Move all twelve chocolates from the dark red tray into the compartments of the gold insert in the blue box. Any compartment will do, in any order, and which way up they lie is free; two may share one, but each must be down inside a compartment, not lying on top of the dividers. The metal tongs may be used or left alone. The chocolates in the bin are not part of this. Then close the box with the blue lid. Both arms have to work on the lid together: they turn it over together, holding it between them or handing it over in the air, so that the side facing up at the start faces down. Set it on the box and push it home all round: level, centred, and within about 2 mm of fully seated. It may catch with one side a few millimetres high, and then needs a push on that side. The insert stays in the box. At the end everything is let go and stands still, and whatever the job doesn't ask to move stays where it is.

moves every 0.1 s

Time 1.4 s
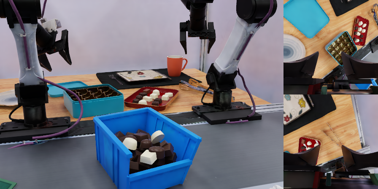C516 R557540549512580559599495487085 L426549517540570560592468477085

R509492506502506503500 L514500501500506502500
R519484512504512506500 L528500503500512505500
R527475519506517509500 L540499504500517507493
R529466524509519511500 L543498506501518508493
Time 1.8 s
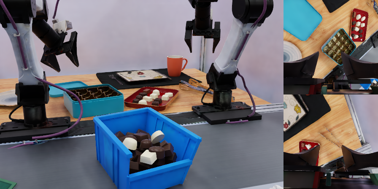C516 R564538551516580558596499474085 L435550516545573552589471463081

R517469519509512509500 L525495509502510506494
R516470519509513510500 L524491512504509506495
R518470520509514510500 L526488515505510506500
R514472519508512509500 L523488514505508505500
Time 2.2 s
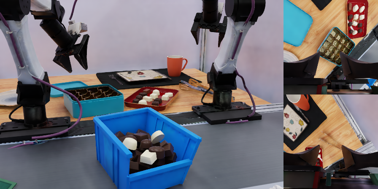C516 R571532556520578560591508459085 L445551516548576544584477450074

R517470520509514509500 L529488514504511505500
R517470519509514510500 L530489514504511506500
R513474516508511508500 L538488515504515507492
R508480511507507506500 L544490513504517508492
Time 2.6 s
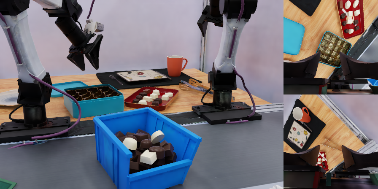C516 R577526560523576561584517448085 L456551518549579536576481438070

R499487506504502503500 L542490513504517508491
R497489505504500502500 L541491512504517508500
R498489504504501502500 L541491511504518509493
R498488504504500501500 L541493509503519509495
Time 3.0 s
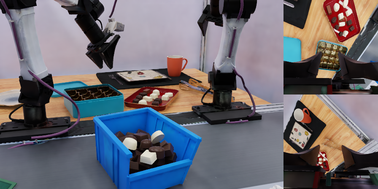C516 R577526561522576561583519447085 L471550521550582528563488423061

R499489504504500501500 L541494508503519509493
R499492503 L540494507502519509500
R499496501 L539494506502520510494
R500499501 L539494505502520510500
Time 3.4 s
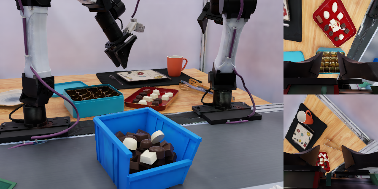C516 R577524562521575563583521448085 L485550523548586519547493412055

L525495503502514507500
L521497501501513507495
L517496500500512507495
L521494504501512506500
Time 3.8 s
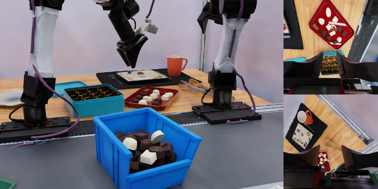C516 R577524562521575563583521448085 L494550524545588513535496406049

L516496502501510505500
L512497498500509505500
L508496499500508505500
L510494501501507504500
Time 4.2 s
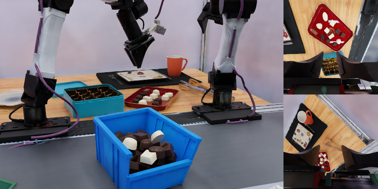C516 R577524562521575563583521448085 L498550524543590510527497404049

L509495501501506503500
L508497499500506503500
L508496500500506503500
L508496501500506503500
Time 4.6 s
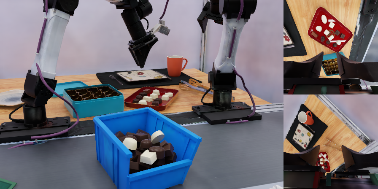C516 R577523562521574564583521448085 L502550524542590508522498403049

L507496501500505503500
L504496499500504503500
L501496499500502502500
L499495499
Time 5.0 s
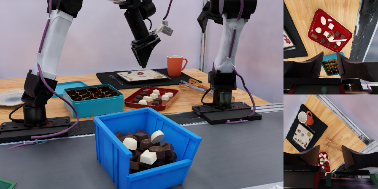C516 R577523562521574564583521448085 L504550524540591506519498402049

L499495500
L499495500
L499495500
L500496501
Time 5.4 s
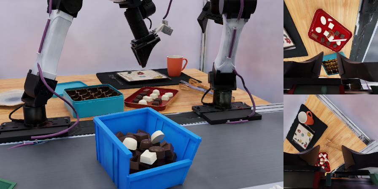C516 R577523562521574564583521448085 L503549524540591506519499402049

L500498500
hold
hold
hold
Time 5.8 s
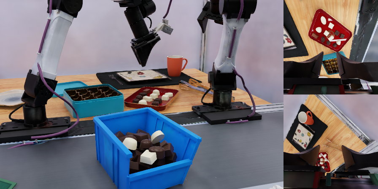C516 R577523562521574564583521448085 L503549524540592506518499402049

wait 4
L498511496500507501500
L496522492500515501500
L494534487500521502495
L493540483499525502495
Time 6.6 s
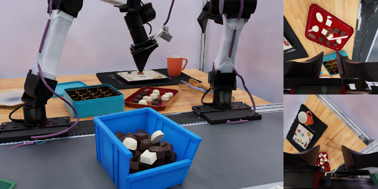C516 R577523562521574564583521448085 L501556522536593501507499400047

L496537483500527500500
L500533484501528497500
L503523488501521496500
L502521488500520496500
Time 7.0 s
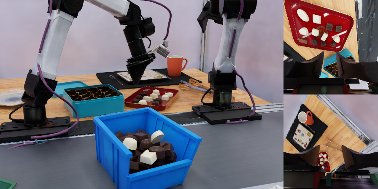C516 R577523562521574564583521448085 L498566518532594493484498401045

L503517490500518496500
L500520488499517497500
L500518488498514498500
L500517488498509497500
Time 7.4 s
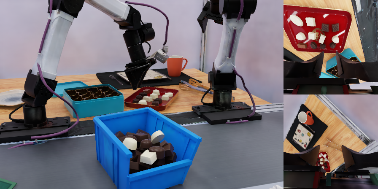C516 R577523562521574564583521448085 L498570517531594490470500405045

L500515488497505497500
L499514488497503497500
L500511489497502497500
L501509489498501497500
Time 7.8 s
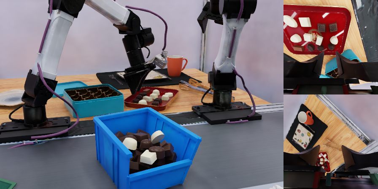C516 R577523562521574564583521448085 L497574515531594489468499405045

L500508489498501497500
L500507489498501497500
L500502492498500497500
L501499493498500496500
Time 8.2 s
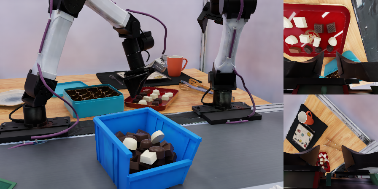C516 R577523562521574564583521448085 L497577514530595488467499406045

L502498494498500496500
L501498493498500497500
L501497493498500497500
L500497493498500497500
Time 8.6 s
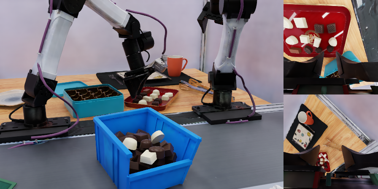C516 R577523562521574564583521448085 L497578513531594488467499406045

L500497493498500497500
L501495496499500497500
L502494499
L502496501
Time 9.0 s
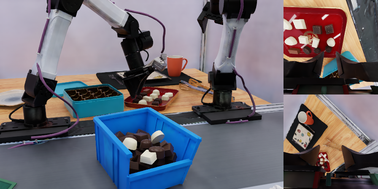C516 R577523562521574564583521448085 L497577512533593486466498406045

hold
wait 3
L500505502
L500507503
L501509504
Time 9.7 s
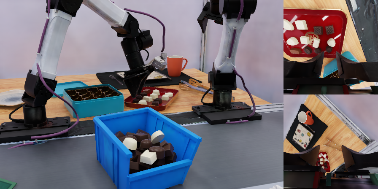C516 R577523562521574564583521448085 L498576512534593487466499406045

L500512503
L500515502
L499517501
L498518500498500502500
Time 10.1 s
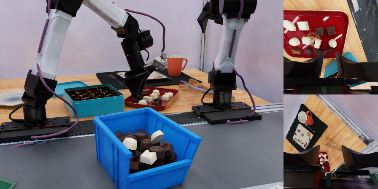C516 R577523562521574564583521448085 L498577513535593488466501406045

L497518499498500503500
L497516499498500503500
L497514499498500503500
L497513499498500503500
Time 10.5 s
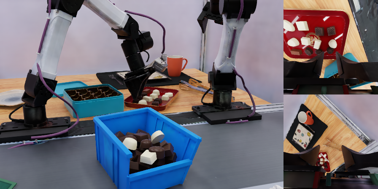C516 R577523562521574564583521448085 L498578513535593488466501406045

L497512499498500503500
L497511499498500502500
L497507500
L498502501
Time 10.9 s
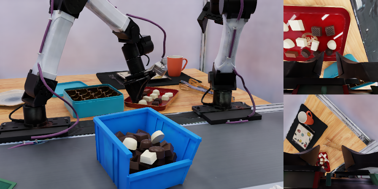C516 R577523562521574564583521448085 L498581512533593486466498406045

hold
hold
hold
hold
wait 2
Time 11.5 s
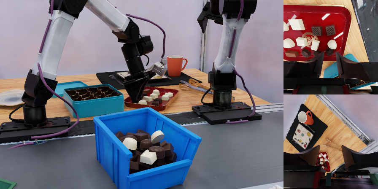C516 R577523562521574564583521448085 L498581513533593486466498406045

L501499500500500500473
L501499499500500500473
L501499499500500500481
L500499499500500500494
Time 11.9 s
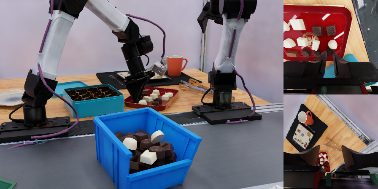C516 R577523562521574564583521448085 L498581513534593487466499406024

L500499499500500500494
L500499499500500500494
L500488499500500500504
L499476499
L496468499500493500500
L493461499501486499500
L490457500502479498500
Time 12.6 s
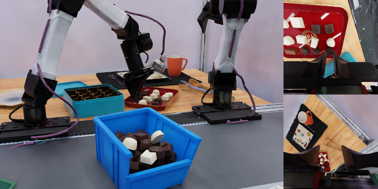C516 R577523562521574564583521448085 L496578512533593485469496405024

L487456501503474499500
L481462500502471501500
L475471499500470503500
L471478497499469504500
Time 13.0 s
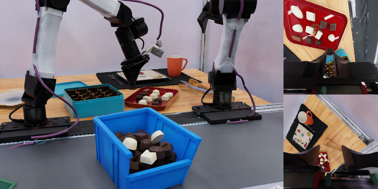C516 R577523562521574564583521448085 L495566512538592495490499401024

L470481498500468503500
L468485497500468503500
L467488497501468502500
L468493498502470502500
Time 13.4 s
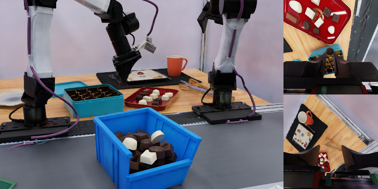C516 R577523562521574564583521448085 L485563508536593503519496402024

L472496501503472502500
L479497504504476501500
L485499507504483500500
L488500508505488500500
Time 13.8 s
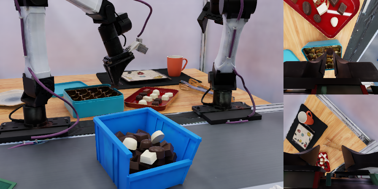C516 R577523562521574564583521448085 L478563506533594508537495407024

L490501508505492500500
L491500507505494499500
L492499507505495499500
L492499508506496499500
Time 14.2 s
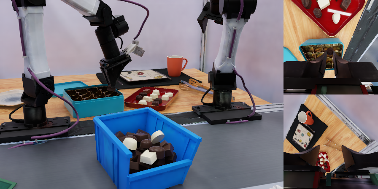C516 R577523562521574564583521448085 L475565505532594509540495408024

L494498508506497499500
L496497508505497499500
L498496509505498499500
L499495509505498499500
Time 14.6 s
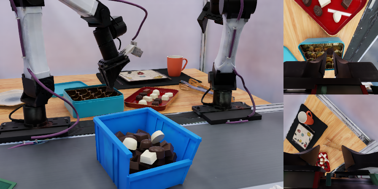C516 R577523562521574564583521448085 L474566505532594510541495409024

L500495509505498499500
L499495508505498499500
L499495507505498500500
L498497506504498500500
